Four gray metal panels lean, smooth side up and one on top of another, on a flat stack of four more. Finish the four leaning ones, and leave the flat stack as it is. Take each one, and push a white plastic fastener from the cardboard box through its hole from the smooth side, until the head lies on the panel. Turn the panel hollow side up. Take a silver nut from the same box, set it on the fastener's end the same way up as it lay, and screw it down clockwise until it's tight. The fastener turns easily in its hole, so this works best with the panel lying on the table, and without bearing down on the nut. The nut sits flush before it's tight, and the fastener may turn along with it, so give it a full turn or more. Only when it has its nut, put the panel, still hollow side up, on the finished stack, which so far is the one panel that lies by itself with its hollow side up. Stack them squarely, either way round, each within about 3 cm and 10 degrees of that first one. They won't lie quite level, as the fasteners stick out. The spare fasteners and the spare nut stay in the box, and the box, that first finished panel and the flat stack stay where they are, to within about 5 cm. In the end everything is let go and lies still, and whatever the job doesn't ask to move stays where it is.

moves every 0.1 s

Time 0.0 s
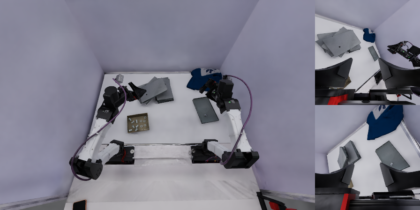C559 R583671380501554584587541472090 L475657370557519580566431470090

R487507503500499504492 L497508497495498502494
R474514506501499508492 L495516495491496504494
R463519509501499511494 L492523492487495506495
R470510510503500509500 L494517493490496505500
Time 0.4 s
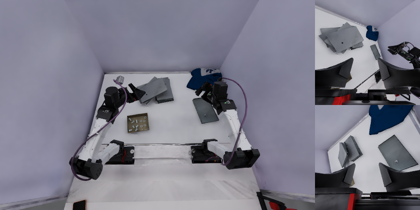C559 R575678379495558581586545474082 L473663369553528580569431479085

R472504514506502510492 L494515492490496505493
R472504517507503511492 L495514491489496505494
R464510518507502513495 L494516490488495506495
R472505516506502511500 L496509492491496505500
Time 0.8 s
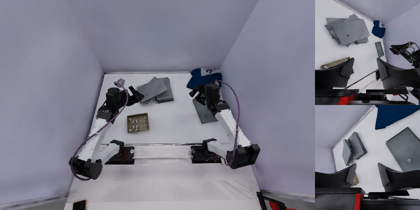C559 R565684381488557581582552475075 L471670366547541578574433490079

R472504517506503511492 L495510493490496505493
R470502519507504512492 L494512493489495505494
R462507519507503514494 L493515492487494505500
R471505516506503511500 L496510493491496504500
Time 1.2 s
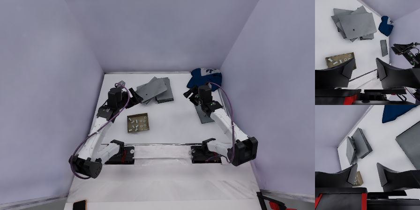C559 R555690383482556581576560476067 L468676364541553574578437502073

R472503517507503512493 L496511492490495504494
R470500518508503513493 L495511492490495505494
R462504519508502515495 L494514491487494505495
R469503516506502512500 L495509494490495504500
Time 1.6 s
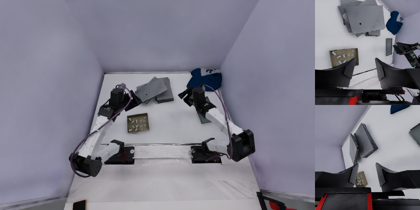C559 R545695385476553581571567477061 L466682362535564569581442513068

R469502516507503513492 L494511493490495504493
R467500518508503514492 L495512492489495504493
R461504518508502515494 L494515491488494505495
R469502516506502512500 L496510493490495504500
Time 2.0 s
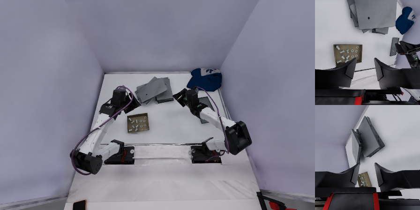C559 R535701387470550581564573478053 L464688359528573562582449524062

R470501516507503513492 L495511493490495505494
R468497518508503515492 L494512492489494505494
R461502518508502516494 L493515492487494506495
R458508518506501516491 L492519490485493507493
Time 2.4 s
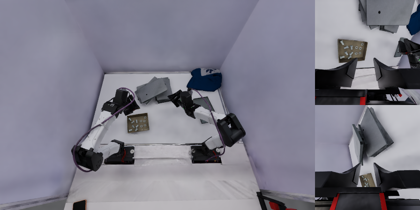C559 R525707390465546581557580479044 L462694357521582553584457534056

R458508519507502516492 L492520489484493507494
R461502520508502516494 L492518489485493507500
R464501525508502515500 L491521488484492508494
R466499530508502515500 L489524487482491509494
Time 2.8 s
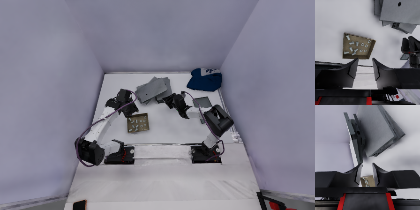C559 R515718393461545580550584478037 L459703354511591539583470546048

R474489529509503513500 L492518489486493507495
R480478523510502511500 L490521488484492508493
R486469515510502509500 L489524486482491508493
R489467513509502508500 L486531484479490510489
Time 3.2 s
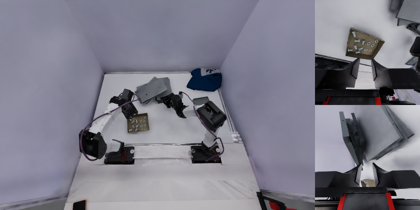C559 R511721397459542581546586478037 L457710351503597524582484555039

R490472511508501507500 L484536482476489511493
R492474511507502506500 L484534482478490511489
R493478509506501505500 L485531482480491510493
R496486505504501503500 L485527482483492509495
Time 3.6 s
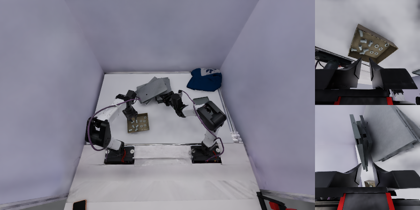C559 R509715399458535584541590483037 L455721348494600505578502562028

R499493502 L488517485488494507500
L490514487491495505500
L492512489494496504500
L492513490494496504500
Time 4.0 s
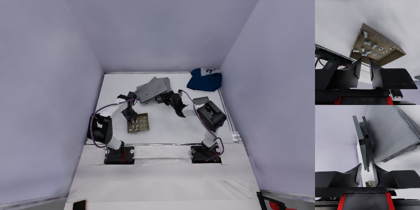C559 R509714400458534584540590484037 L453725346491600498576508564027

L493513492494497504500
L493512494495497504500
L494512495496497504500
L493512494496497504500
